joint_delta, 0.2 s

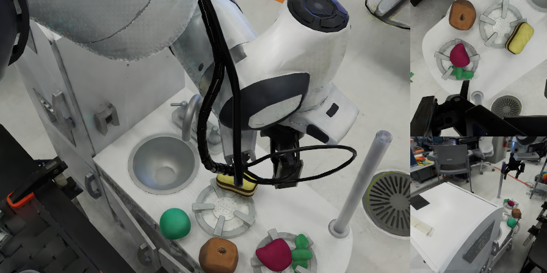R joints -8 38 0 -109 5 147 21, 619 -83 294, 1 6 -100, 54 84 5, 87. Camera 257 -328 1017, 36 41 -84, 75 -66 0

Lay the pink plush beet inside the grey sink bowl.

R480661482593513568495500
